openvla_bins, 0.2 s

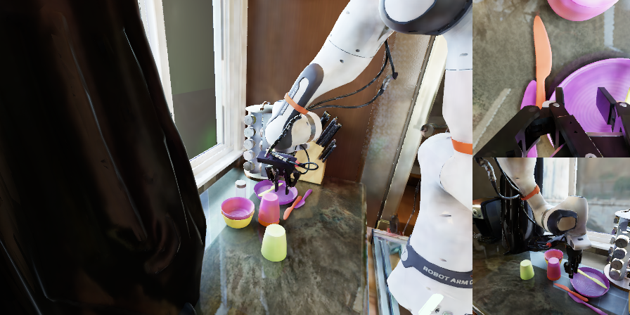R 178 126 890, 4 92 39, -83 -18 53, 40. Camera 534, 0 -92 -39

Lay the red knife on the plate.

135 144 120 128 126 126 115
